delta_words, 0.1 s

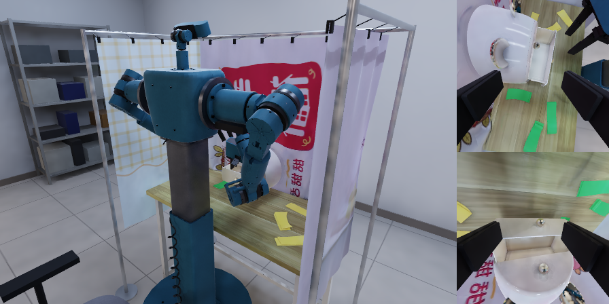R 53 540 1228, -3 95 31, -82 -20 54, 72. L -7 429 1407, 46 84 -28, -49 -3 -87, 72. Camera 750, 0 34 94, 100 0 0

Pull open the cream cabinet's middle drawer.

R left 11 up 7 away 3 cw 4 tipleft 2 L right 7 up 9 near 10 tipaway 1 cw 6
